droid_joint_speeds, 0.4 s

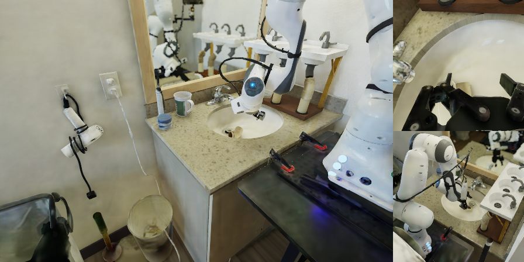R joints 12 31 -6 -137 -117 144 7, 495 -43 0, 49 -51 -71, -85 -46 -26, 88. Camera -159 633 489, 74 -40 -55, -48 -88 -1

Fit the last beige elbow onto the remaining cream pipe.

[-0.20, 0.17, 0.14, 0.12, -0.64, 0.13, 0.44, 0.00]
